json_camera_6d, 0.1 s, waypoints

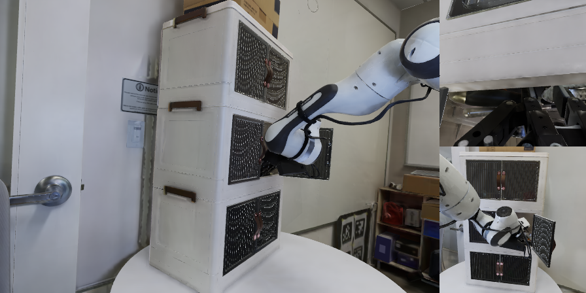R 149 122 997, -44 66 61, -81 0 -59, 25. Camera 440, 6 -100 -2
{"arm": {"position": [0.149, 0.122, 0.997], "rotation": [0.389, 0.751, -0.533, -0.810, 0.004, -0.586], "gripper": 0.025}}

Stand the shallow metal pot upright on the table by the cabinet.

{"arm": {"position": [0.148, 0.124, 0.996], "rotation": [0.395, 0.739, -0.546, -0.805, -0.008, -0.593], "gripper": 0.000}}
